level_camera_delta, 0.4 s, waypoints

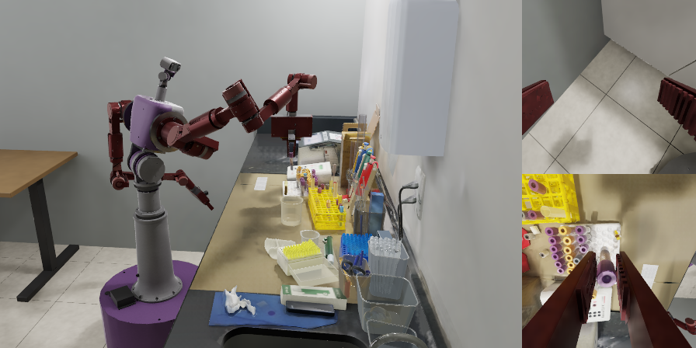R 122 562 1782, 1 100 1, -100 1 4, 15. L -331 1160 2617, 48 81 33, 55 2 -84, 92. Base. Head -42 33. Camera 762, 0 34 94, 100 0 0

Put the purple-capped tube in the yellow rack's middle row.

R510498492500499500493 L500500500500500500500 E500499
